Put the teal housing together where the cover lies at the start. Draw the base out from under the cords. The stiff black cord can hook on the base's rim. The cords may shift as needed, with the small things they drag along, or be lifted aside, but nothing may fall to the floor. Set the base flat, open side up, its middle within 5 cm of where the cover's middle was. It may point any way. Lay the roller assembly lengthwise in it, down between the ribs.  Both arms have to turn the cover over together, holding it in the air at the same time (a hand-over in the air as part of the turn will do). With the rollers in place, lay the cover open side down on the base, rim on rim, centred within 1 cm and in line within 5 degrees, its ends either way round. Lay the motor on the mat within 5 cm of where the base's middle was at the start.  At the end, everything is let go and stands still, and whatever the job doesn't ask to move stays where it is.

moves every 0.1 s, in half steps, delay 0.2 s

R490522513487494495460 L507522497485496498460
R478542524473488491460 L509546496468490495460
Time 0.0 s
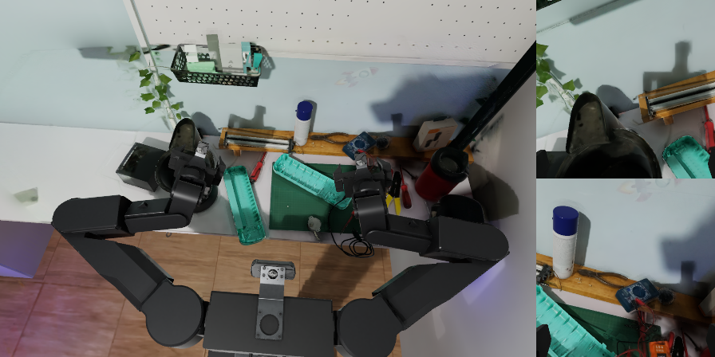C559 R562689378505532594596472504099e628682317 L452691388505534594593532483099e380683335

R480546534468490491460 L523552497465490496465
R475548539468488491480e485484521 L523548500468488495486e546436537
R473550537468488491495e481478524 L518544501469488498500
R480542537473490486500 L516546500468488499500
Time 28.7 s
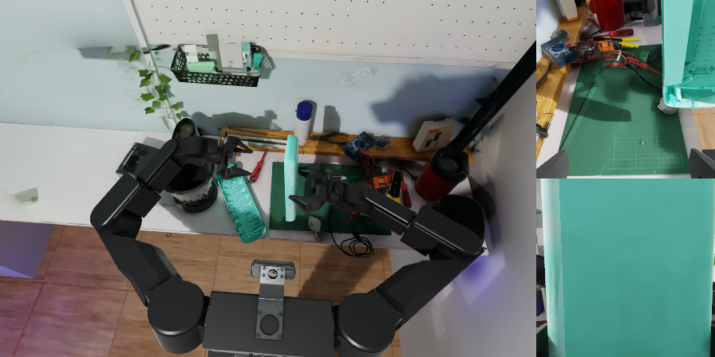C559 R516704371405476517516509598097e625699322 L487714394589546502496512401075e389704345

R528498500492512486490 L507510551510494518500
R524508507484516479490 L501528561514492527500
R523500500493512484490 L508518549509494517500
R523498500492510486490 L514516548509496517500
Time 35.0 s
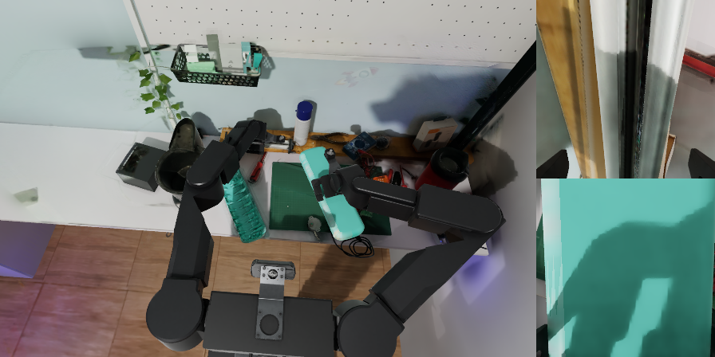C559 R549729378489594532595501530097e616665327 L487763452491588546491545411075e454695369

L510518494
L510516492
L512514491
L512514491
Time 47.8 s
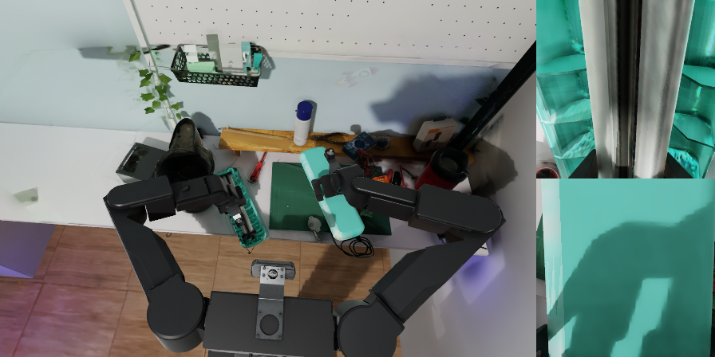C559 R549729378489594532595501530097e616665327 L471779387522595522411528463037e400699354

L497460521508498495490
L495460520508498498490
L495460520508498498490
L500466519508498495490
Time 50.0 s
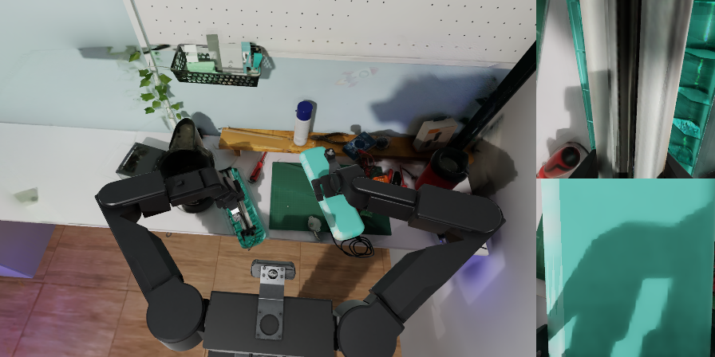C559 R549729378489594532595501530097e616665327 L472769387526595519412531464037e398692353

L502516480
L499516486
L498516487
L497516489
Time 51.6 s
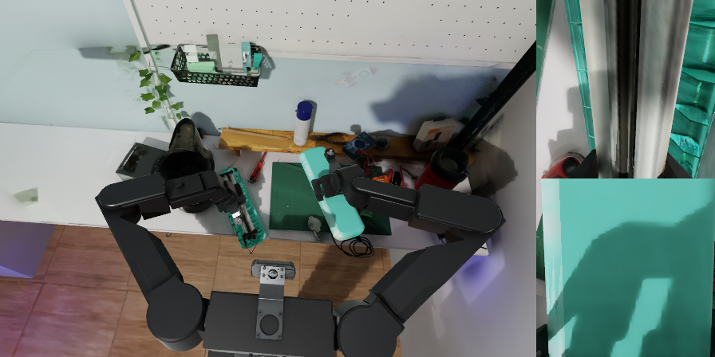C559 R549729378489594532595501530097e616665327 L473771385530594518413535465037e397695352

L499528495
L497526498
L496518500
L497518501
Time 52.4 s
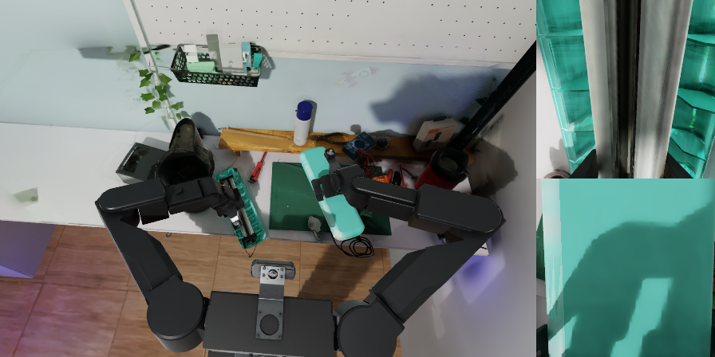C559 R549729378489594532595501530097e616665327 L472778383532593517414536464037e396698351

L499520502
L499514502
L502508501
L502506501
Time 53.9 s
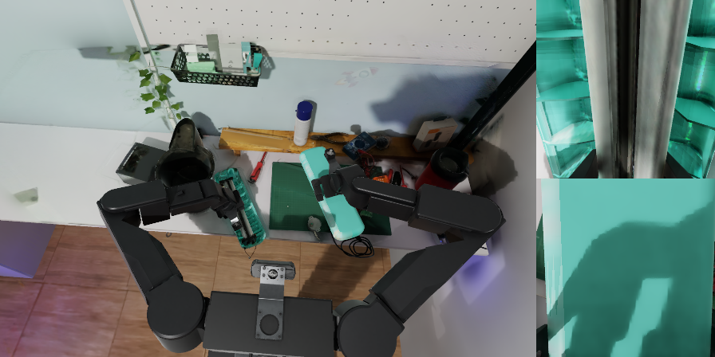C559 R549729378489594532595501530097e616665327 L472781383531593517414536464037e397699352

L498502496
L495504497
L495504497
L495504497
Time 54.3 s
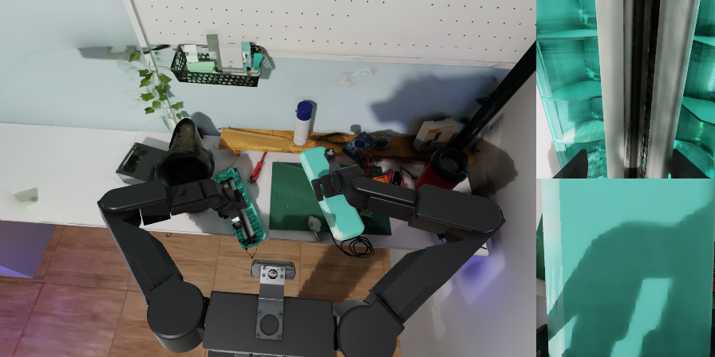C559 R549729378489594532595501530097e616665327 L473780384533593518414537465051e396699351

L489484496
L483466490
L489440487
L494420490
L504418498506502494500
L509414496505498491500
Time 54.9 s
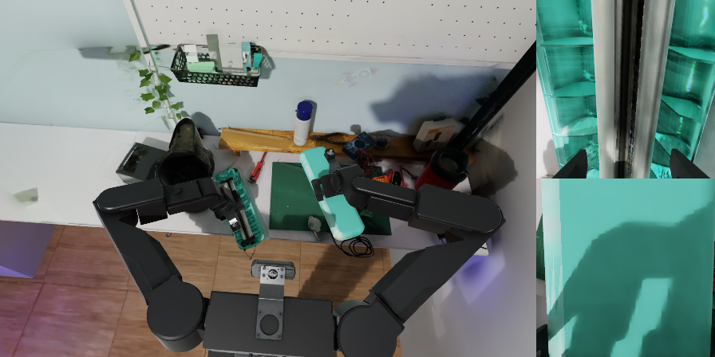C559 R549729378489594532595501530097e616665327 L470774380529595515413532463051e395695350

L504414489502494492500
L505410491505494491500
L505432499506496494500
R482512508 L497436493500488488500
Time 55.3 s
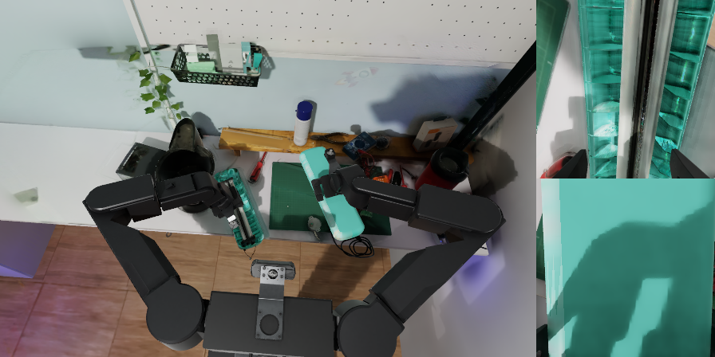C559 R549729378489594532595501530097e616665327 L471760376532594514415534460051e391689347

R464524514 L489432479492476482500
R463526511 L484440495502480485500
R458536508 L483446497499480483500
R456538516499498502490 L486452485492474479500
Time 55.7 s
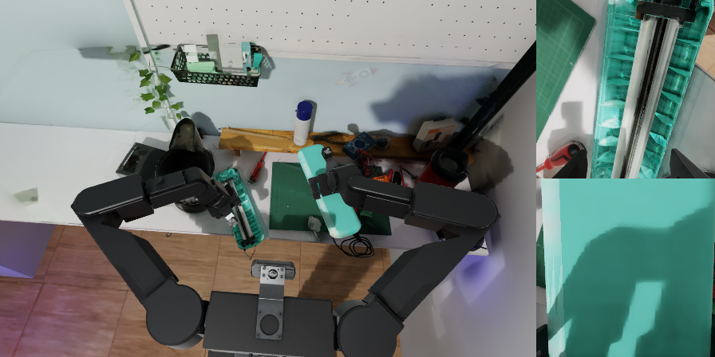C559 R545730380490594533595499531097e613665331 L469750372536592513423538449051e386684342

R440544515497494501490 L475448487492468479500
R441546514496496500490 L471448485492468479500
R444542516 L477452484492470479500
R443542517496498502490 L477454480489470479500
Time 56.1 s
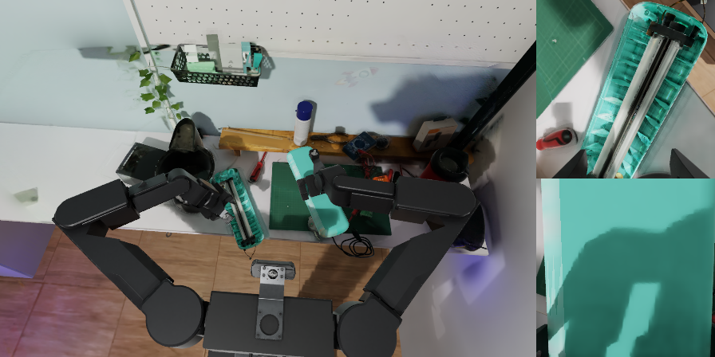C559 R536737384490594533595499532097e605669339 L466743367546588512440541431051e379682333

R444544516 L475456480491468480500
R445544518497498501490 L475458480491468480500
R444544516 L473462475488470481500
R442544515497498501490e452546537 L472462476488470481500
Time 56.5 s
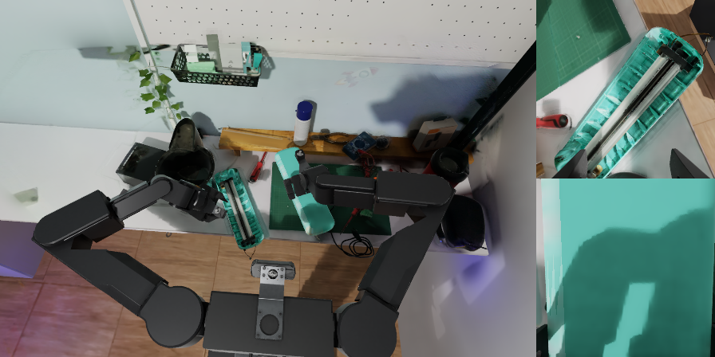C559 R526743387489594532594499533097e596674347 L463735363556581514463540416051e371681321

R445546514e455548533 L474460477489470479500
R444546516496498502490 L472462476489468479500
R444544516 L475462476488468481500
R445542518499498502490 L476462474488470481500
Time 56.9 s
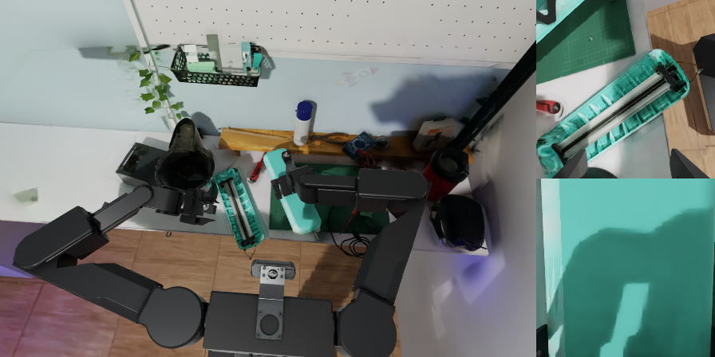C559 R516750391489594532594499534097e587680353 L458728358564574518488533406051e365682308

R464534509 L486474485495482488500
R470530508 L485478486496484491500
R471530510 L487474487493480489500
R461536507498498499490 L481472484495480488500
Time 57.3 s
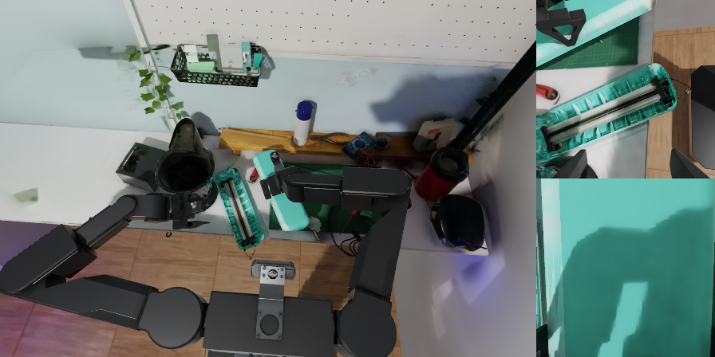C559 R509754394488594532594500535097e579684357 L455723354568570522505525403051e362682297

R474528501 L486480492500488493500
R482522503 L492480493500490496500
R486524503 L494478494500488493500
R479526499 L491480492500488493500
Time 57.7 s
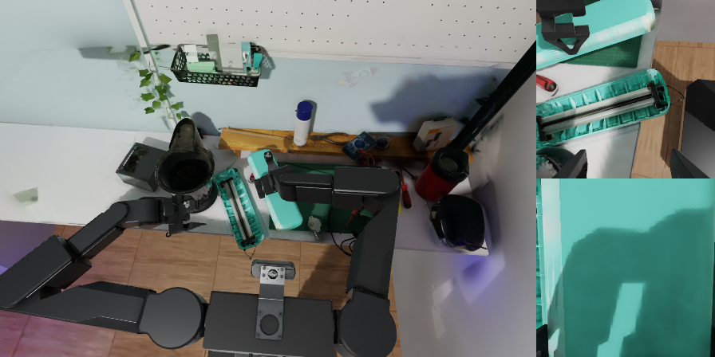C559 R504757396488594532594500535097e574686359 L453721352570567525516519403051e361683290

R479526497497496501490 L491480495500490493500
R482524499 L492480498501492494500
R486524501 L492478498501490494500
R482524499 L492478498501488494500
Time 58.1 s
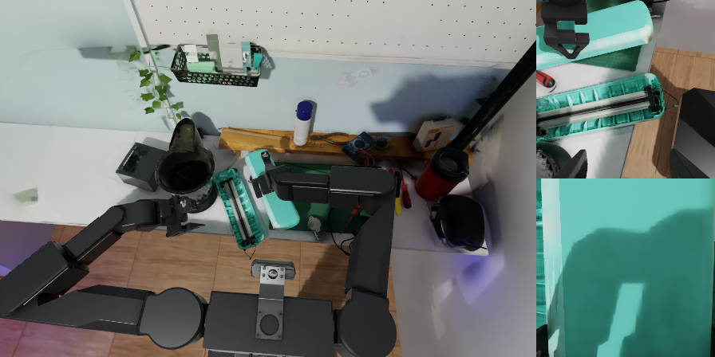C559 R501759397487594532593500536097e572687359 L452719350571565526521515404051e360683287

R484522495 L495480497502492497500
R491518495 L497484498
R496516495 L498486503505498499500
R496516495 L498486503505498499500
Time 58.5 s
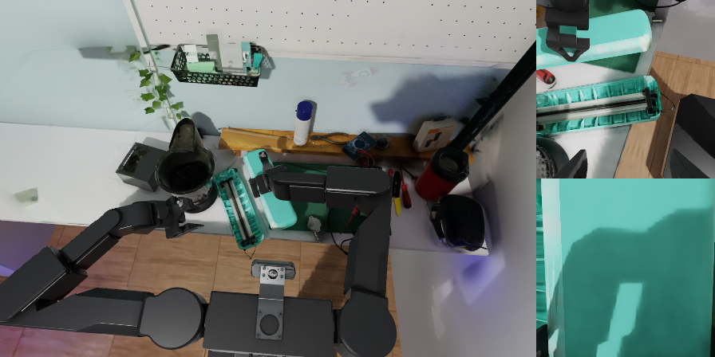C559 R500760398487594532593500536097e570688360 L451718349571564528526513404051e360684284

R495516492 L497488505505496499500
R495516492 L496490502
R495512492 L498496499
R497504498
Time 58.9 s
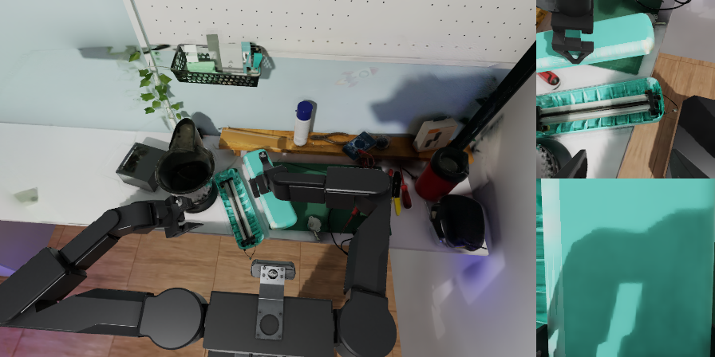C559 R499761397487594531593500536097e570689360 L450717349571564530527514405051e360684284

hold
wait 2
R471504490
R445506479
R422506467
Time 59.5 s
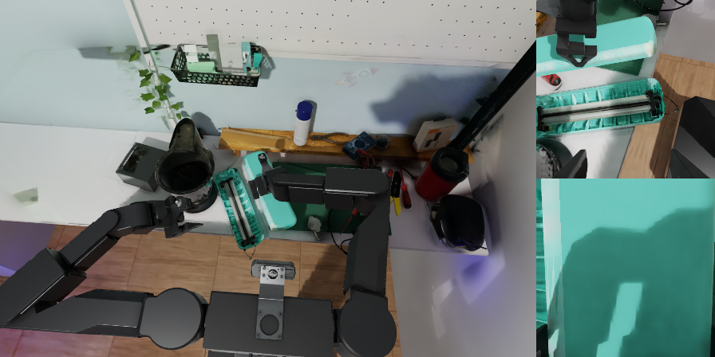C559 R499762397488594532594500535097e567690360 L450717349571563530527515405051e360684283

R449504477
R454500484499502502490
R454500487
R441500481
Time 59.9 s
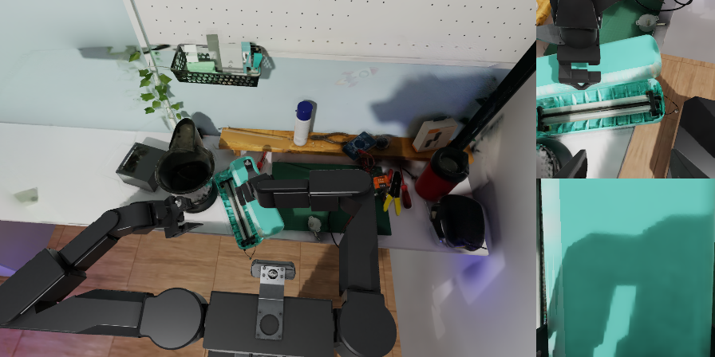C559 R488764393489594532593498536097e557692362 L450717349571563530527515405051e360684283

R444500476
R473500491
R484504495
R484508495
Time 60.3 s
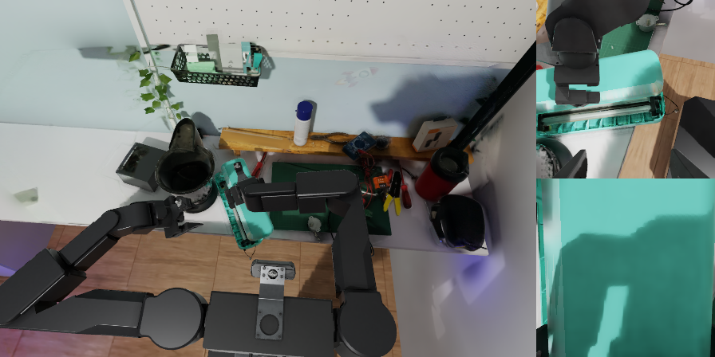C559 R478764389489594532593498537097e550694362 L450717349571563530527515405051e360684283

R479510492e484522500
R480508490499502502490
R485506494
R485504494
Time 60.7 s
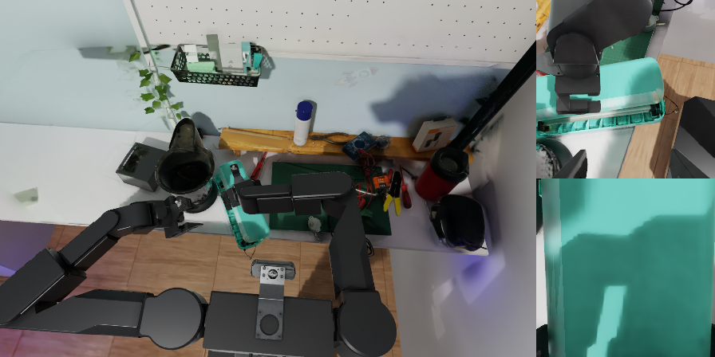C559 R475767389489594532593498536097e547697362 L450717349571563530527515405051e360684283

R486504496
R486506496
R492502498
R496498500
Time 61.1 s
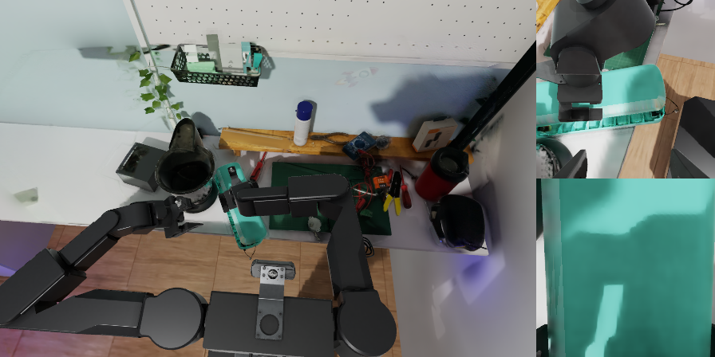C559 R473768387489594532593499536097e545699362 L450717349571563530527515405051e360684283

R499496502
R499496502
R499496502
R499496502
R499496502
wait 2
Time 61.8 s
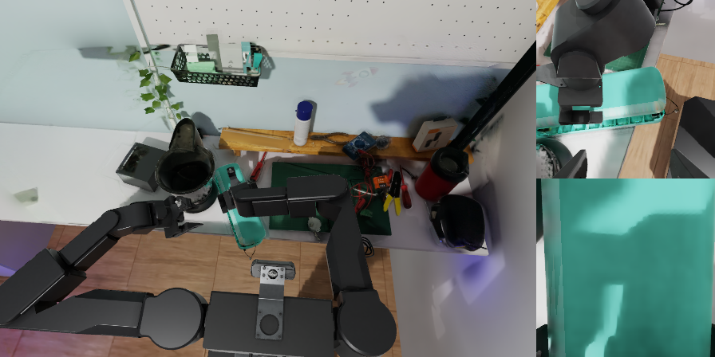C559 R472768387489594532593499536097e544699362 L450717349571563530527515405051e360684283

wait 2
R494504499
R489510496
R490510494
R491514492
R493516496
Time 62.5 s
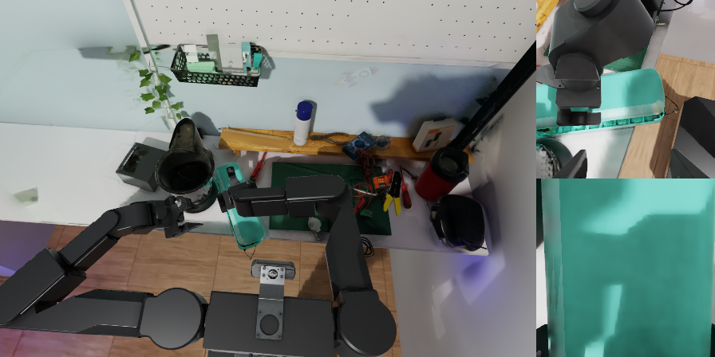C559 R471769387488594532594500535097e544700362 L450717349571563530527515405051e360684283

R495514497
R497516493
R500516496
R500520496
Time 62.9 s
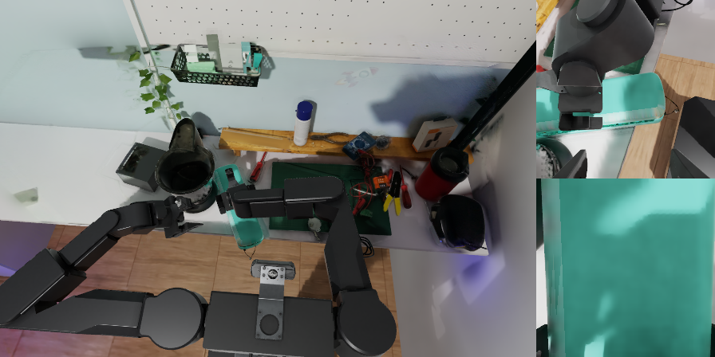C559 R470770387488594532594500535097e543702362 L450717349571563530527515405051e360684283

R500520496
R499514497
R500510496
R500508496
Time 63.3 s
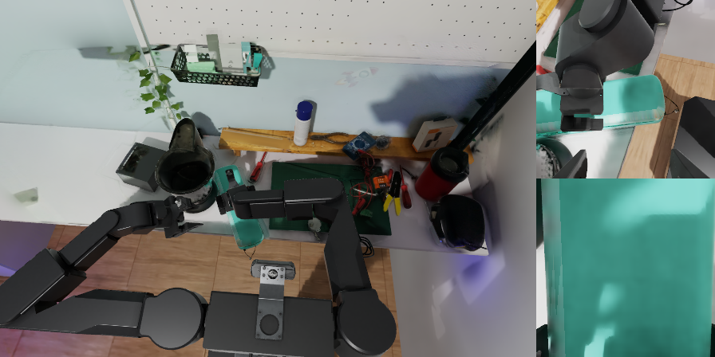C559 R470772387488594532594500534097e543703362 L450717349571563530527515405051e360684283

R500508496
R500508496
R500508496
R500506496
R500506496
R500506496
R500506496
R500506496
R500506496
R500506496
R500506496498498499514
R500506496
R502506497
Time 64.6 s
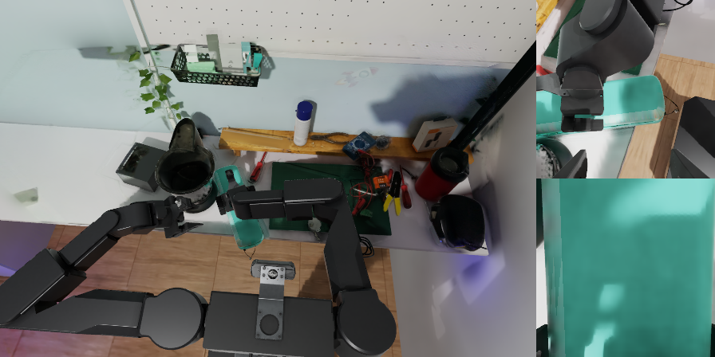C559 R470772387488594532594500535097e542703362 L450717349571563530527515405051e360684283

hold
hold
hold
R497490501
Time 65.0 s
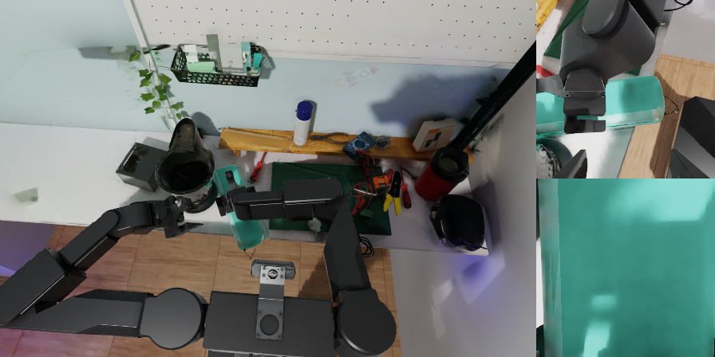C559 R470774387489594532593499536098e542702362 L450717349571563530527515405051e360684283

R496482500
R497466501
R497454501
R518418501502496501500
R540398496500494500500
R564424494500492500500
R582464495498492499500
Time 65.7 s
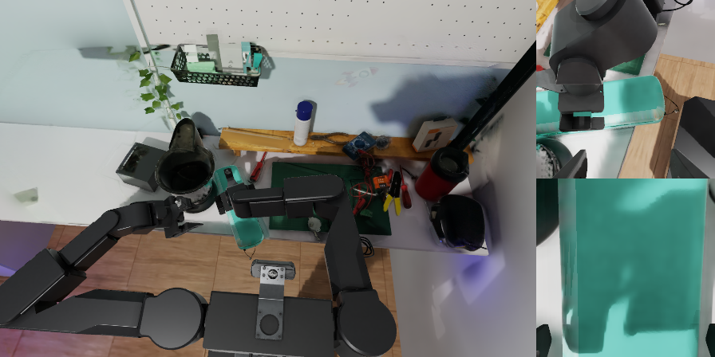C559 R472763385488595530592499538098e546697362 L450717349571563530527515405051e360684283

R585490483493490496500
R553492485495492497500
R556488489498494496500e555488493
R566488486497492498500e569488490
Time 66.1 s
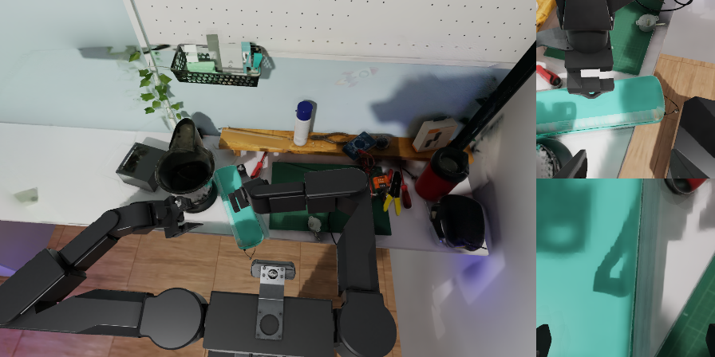C559 R485759384488596527591499542098e559691362 L450717349571563530527515405051e360684283

R584490487497490498500
R561490495
R556488492500494496471
R562488486498490496471
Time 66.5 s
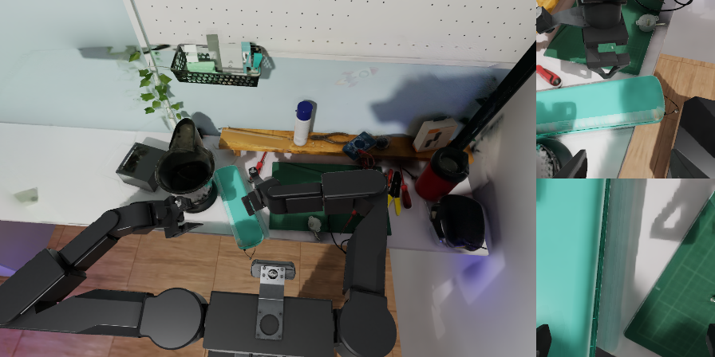C559 R497759381489597522589500546098e571689360 L450717349571563530527515405051e360684283

R586490484496492495483
R567488498
R558488493499494497500
R562488486498490496500
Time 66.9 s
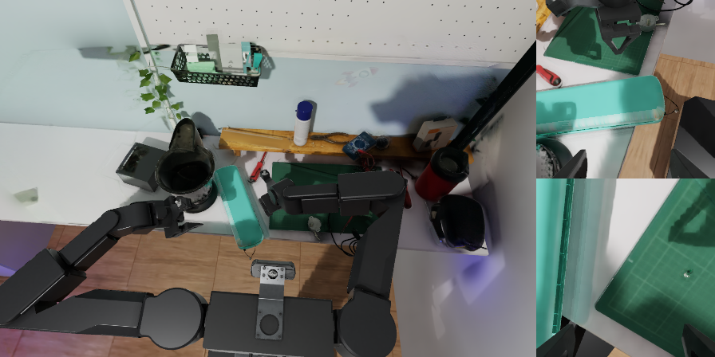C559 R509759378490598518587500550069e581686356 L450717349571563530527515405051e360684283

R588488489497494493500
R564488498e557488471
R555488493499494497500e554492472
R561492483496490500500
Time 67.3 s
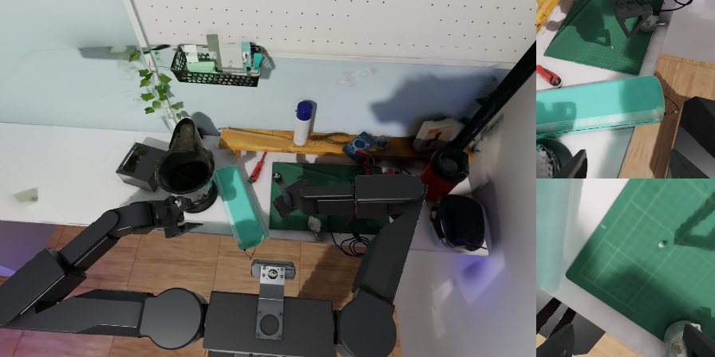C559 R520759376492599515583499555069e592683351 L450717349571563530527515405051e360684283

R579492484497494498500
R564490494
R545486494502496497500
R539488493499494497500
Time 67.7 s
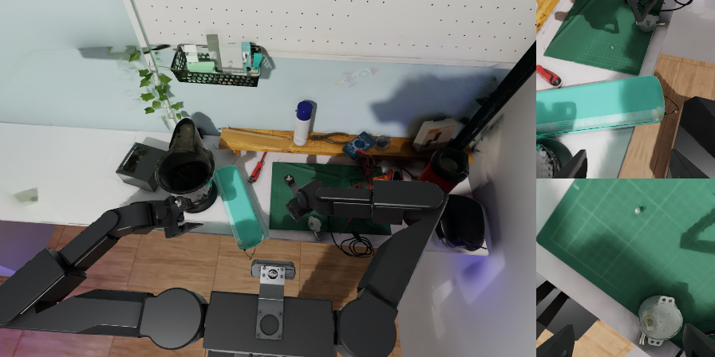C559 R531760372491599510580501560069e601683346 L450717349571563530527515405051e360684283

R545488494499498497500
R540488498501500498500
R532488498501498498500
R525490496
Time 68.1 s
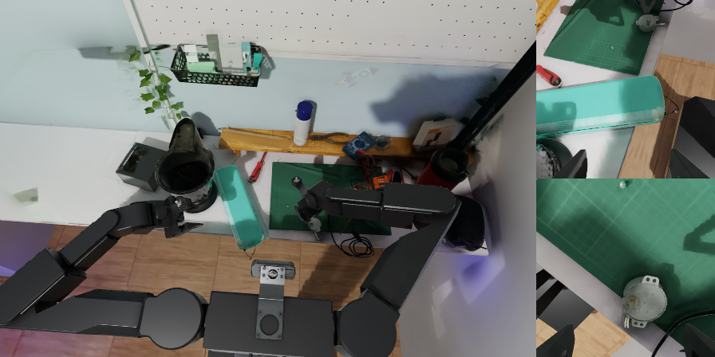C559 R536759371492599508578502563069e606681342 L450717349571563530527515405051e360684283

R524488498503498499500
R524488498
R526488499502498497500
R524488498
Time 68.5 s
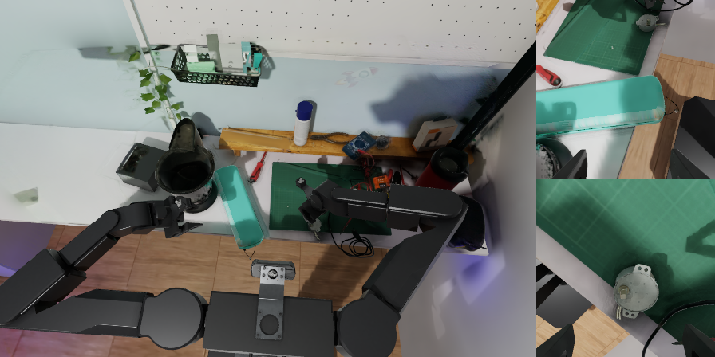C559 R540759370492599507577502564069e608681340 L450717349571563530527515405051e360684283

R515488502
R511488502
R509490501
R509490501
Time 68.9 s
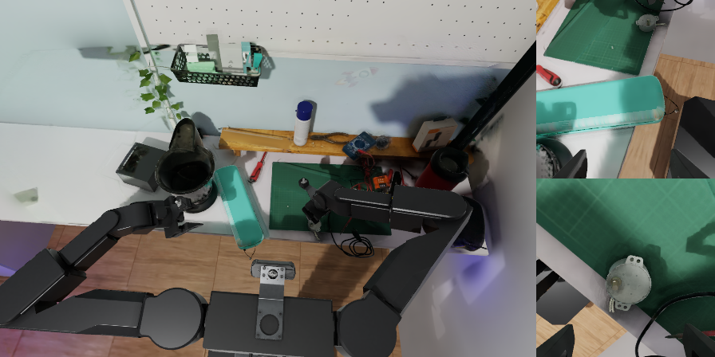C559 R541759370493600507576501565069e610680339 L450717349571563530527515405051e360684283

R508490502
R508488502
R506492501
R503496499
hold
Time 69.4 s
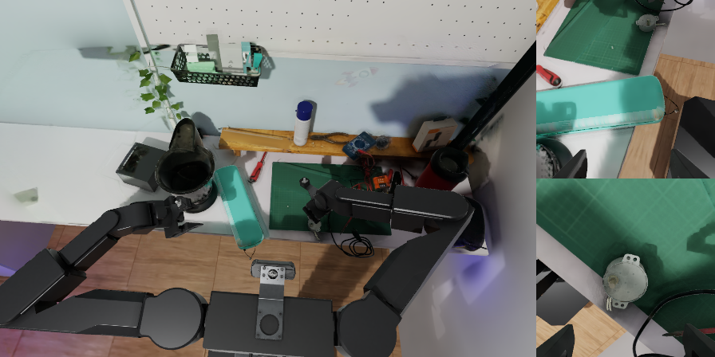C559 R542758370493599508576500565069e610679338 L450717349571563530527515405051e360684283

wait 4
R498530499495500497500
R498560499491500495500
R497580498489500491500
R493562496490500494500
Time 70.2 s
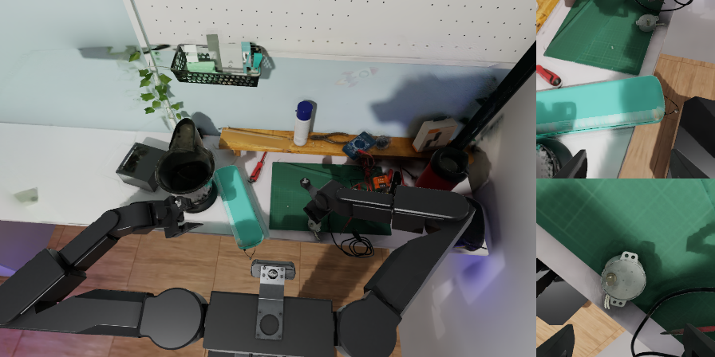C559 R544761370495600507576500565069e610680339 L450717349571563530527515405051e360684283

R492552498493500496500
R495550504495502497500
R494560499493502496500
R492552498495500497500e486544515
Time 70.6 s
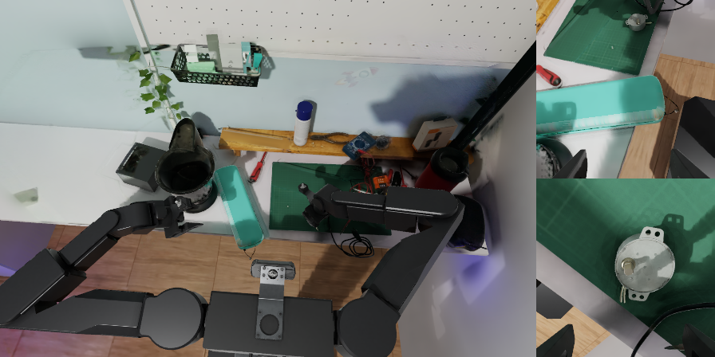C559 R544770370499600502576499565069e607685342 L450717349571563530527515405051e360684283

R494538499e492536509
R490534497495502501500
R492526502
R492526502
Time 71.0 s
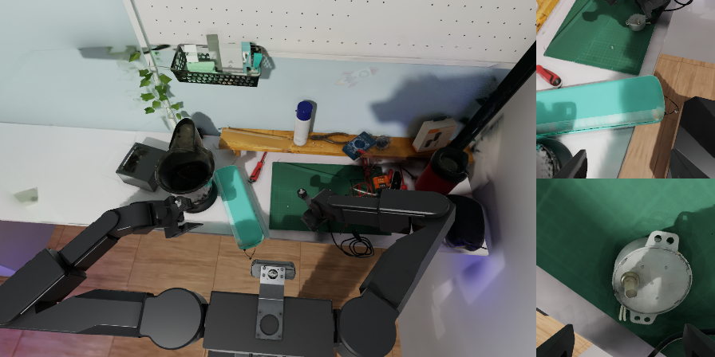C559 R544777369501600500576499565069e605690344 L450717349571563530527515405051e360684283

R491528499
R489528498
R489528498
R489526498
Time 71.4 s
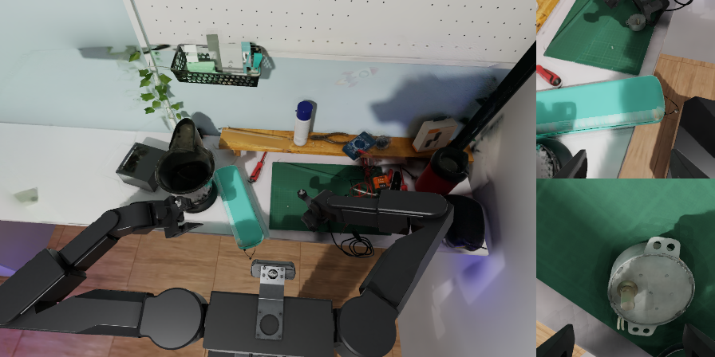C559 R544779369500600501576500564069e605691344 L450717349571563530527515405051e360684283

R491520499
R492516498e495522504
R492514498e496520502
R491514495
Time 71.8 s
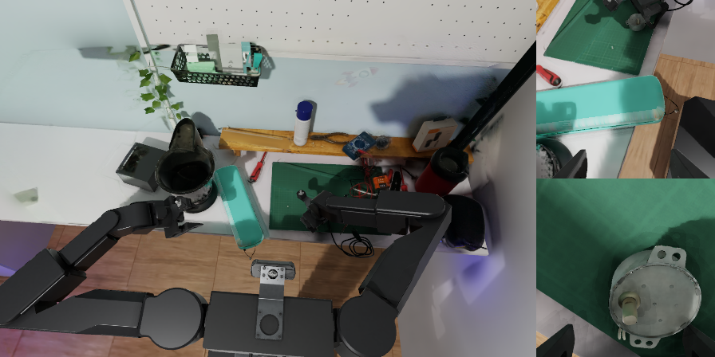C559 R544781370500600501576499565069e604693344 L450717349571563530527515405051e360684283

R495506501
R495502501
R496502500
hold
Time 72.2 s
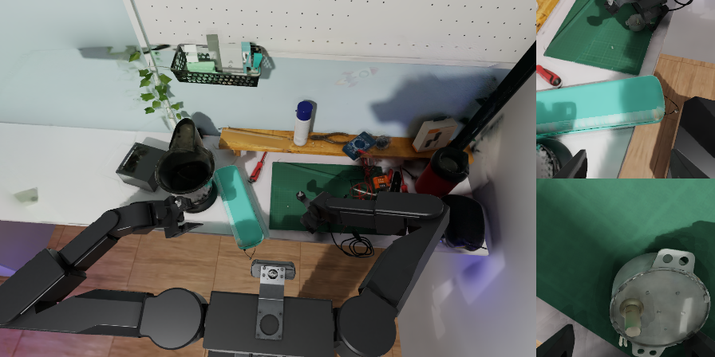C559 R543783369500600500576500565069e604695344 L450717349571563530527515405051e360684283

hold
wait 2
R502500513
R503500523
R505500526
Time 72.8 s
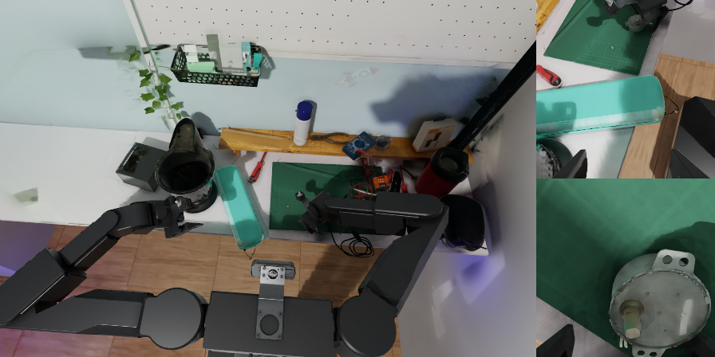C559 R543783370500600500576501565069e604695345 L450717349571563530527515405051e360684283

R500498523
R498498520
R493498519
R494498518
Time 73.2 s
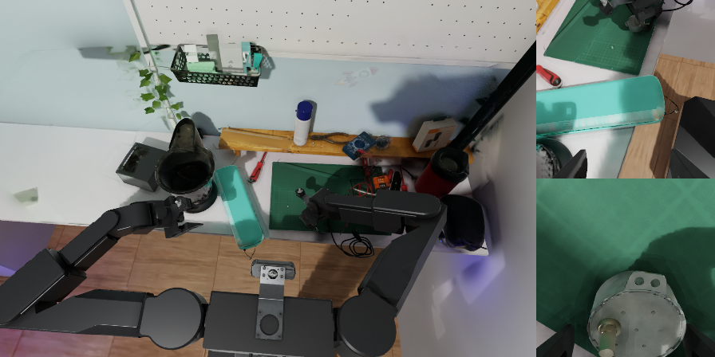C559 R543783374500600500576500565069e603695346 L450717349571563530527515405051e360684283

R494496518
R495496516
R498498511
R500498504
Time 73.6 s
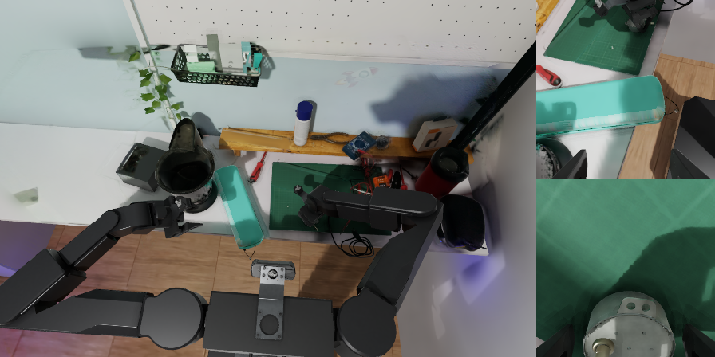C559 R541783377500600501576499565069e601695347 L450717349571563530527515405051e360684283

hold
hold
hold
hold
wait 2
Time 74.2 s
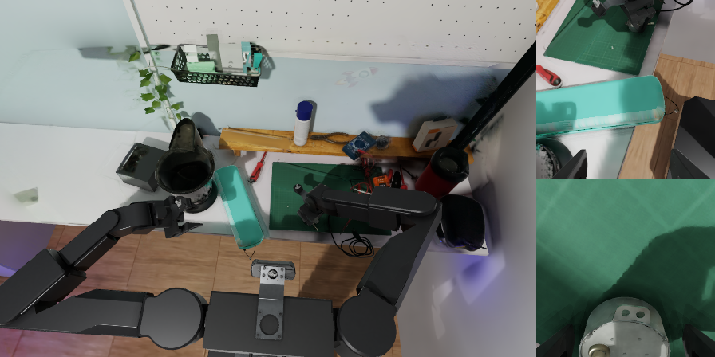C559 R541783377500600501576499565069e601695347 L450717349571563530527515405051e360684283

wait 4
R500498500500500500460
R500498500500500500460
R500500500500500500460
R500500500500500500460
